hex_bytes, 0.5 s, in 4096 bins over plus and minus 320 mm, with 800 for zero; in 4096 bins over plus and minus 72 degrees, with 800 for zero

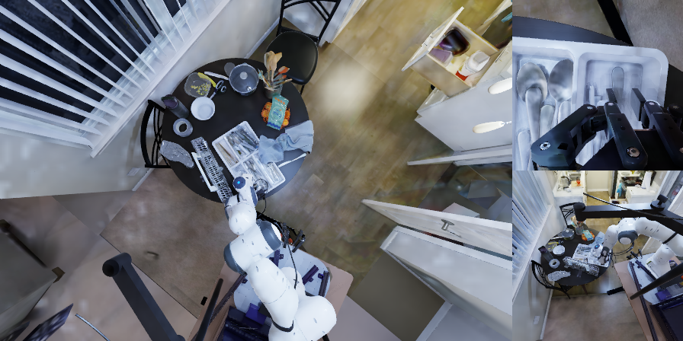R -32 1398 -79, 17 96 -21, -79 0 -61, 24. Camera 1441, 0 100 5, 100 0 0

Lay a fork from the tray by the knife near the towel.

7EB800852800800800BA8
